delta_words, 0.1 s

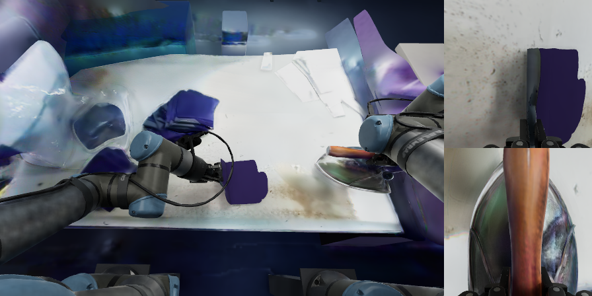R 476 626 315, 0 100 0, 15 -1 99, 31. L -16 689 266, 56 82 7, 82 -57 11, 9. Camera 746, -1 87 49, 100 1 0

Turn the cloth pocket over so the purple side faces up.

R right 0 tipaway 0 close 31 L left 14 down 9 near 2 tipaway 0 close 9
